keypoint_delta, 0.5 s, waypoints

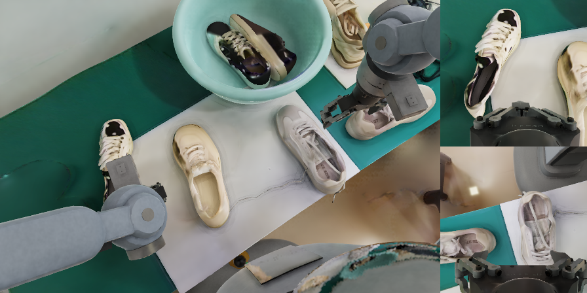R 268 790 305, 1 100 -3, -95 0 -31, 101. L -165 875 165, -12 95 29, 93 1 37, 0. Camera 952, 0 95 30, 100 0 0

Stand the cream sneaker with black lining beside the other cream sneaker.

R500500500504500501496500498 L429464513595500515432499491
